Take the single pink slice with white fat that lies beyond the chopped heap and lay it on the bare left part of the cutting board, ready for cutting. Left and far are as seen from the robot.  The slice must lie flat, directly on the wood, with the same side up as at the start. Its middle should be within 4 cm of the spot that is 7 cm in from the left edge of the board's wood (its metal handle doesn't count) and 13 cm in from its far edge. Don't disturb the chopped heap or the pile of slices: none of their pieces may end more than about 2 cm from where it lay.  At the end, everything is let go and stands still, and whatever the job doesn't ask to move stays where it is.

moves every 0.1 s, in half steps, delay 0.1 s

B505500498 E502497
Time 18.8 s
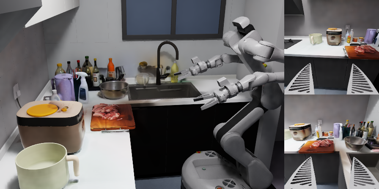C520 R570651768407535495495501600119e733612762 L587650636407535488487499599119e746608652 E500536

B510500499
B515500500
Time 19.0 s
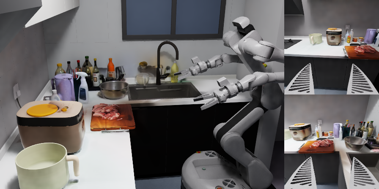C520 R570651769407535495495501600119e733612762 L586650636407535488487499599119e746608652 E500536

B519500500
B521500500
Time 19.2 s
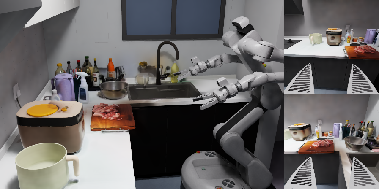C520 R568651768407535495495501600119e732612762 L585650636407535488487499599119e745608652 E500536

B522500500
B523500500
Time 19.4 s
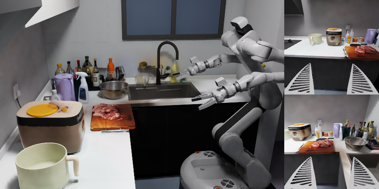C520 R566651768407535495495501600119e730612762 L583650636407535488487499599119e743608652 E500536

B523500500
B523500500
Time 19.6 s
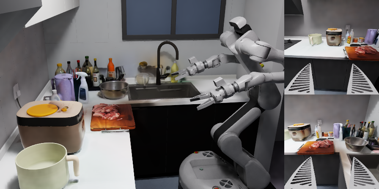C520 R564651768407535495495501600119e727612762 L580650636407535488487499599119e740608651 E500536

B523500500
B523500500
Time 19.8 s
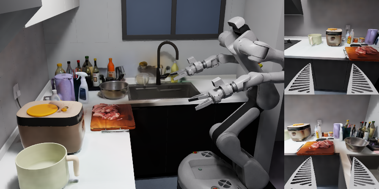C520 R561651768407535495495501600119e725612761 L578650636407535488487499599119e738608651 E500536

B523500499
B523500500
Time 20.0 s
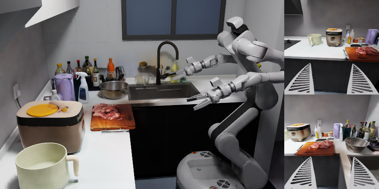C520 R559651768407535495495501600119e722612761 L575650635407535488487499599119e735608651 E500536

B523500500
B522500500
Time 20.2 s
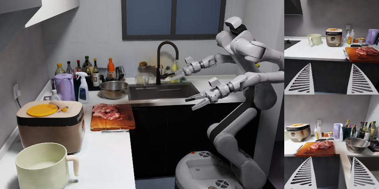C520 R556651767407535495495501600119e720612761 L573650635407535488487499599119e733608651 E500536

B522500500
B522500500
